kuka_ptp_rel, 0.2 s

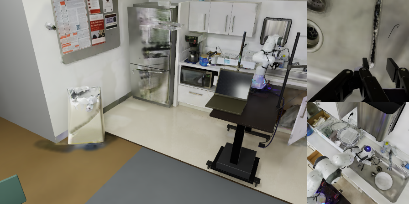R joints -10 42 0 -96 4 144 -33, 692 -112 43, 8 2 -100, -33 95 -1, 34. Camera -3036 -241 1180, 76 45 -46, 51 -86 0

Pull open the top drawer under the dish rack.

PTP_REL {A1 -0.31, A2 0.07, A3 0.31, A4 -0.02, A5 -0.32, A6 0.06, A7 0.17}
GRIP(33.9)
